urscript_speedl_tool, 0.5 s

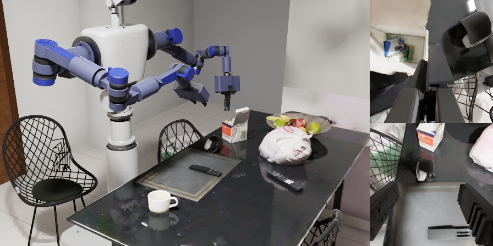R 69 577 1855, 40 70 59, 83 0 -56, 49. L 234 674 2158, 4 96 -27, -82 -13 -56, 1. Camera 891, 0 34 94, 100 0 0

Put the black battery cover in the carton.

speedl(in_tool([0.000, 0.000, 0.000, 0.00, 0.00, 0.00]), a=5) # right
rq_move(101) # right
speedl(in_tool([-0.045, -0.057, -0.021, 0.16, -0.08, 0.18]), a=5) # left
rq_move(255) # left
